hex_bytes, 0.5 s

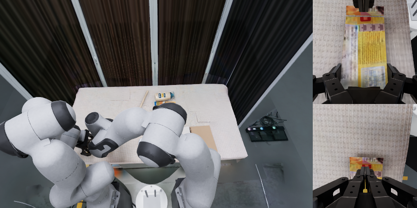R -303 1068 424, 1 100 1, 6 1 -100, 1. L -395 1121 419, 50 86 2, 4 0 -100, 68. Camera 1137, 0 83 56, 100 0 0

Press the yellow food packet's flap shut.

9688038B77FB8057EDFFF800800800800800800AA1
